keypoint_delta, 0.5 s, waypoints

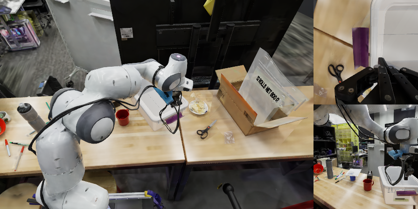R 99 763 669, 0 100 4, -52 -3 86, 0. Camera 976, 1 75 66, 100 -1 0

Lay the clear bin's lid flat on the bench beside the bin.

R501544502525500452475502529
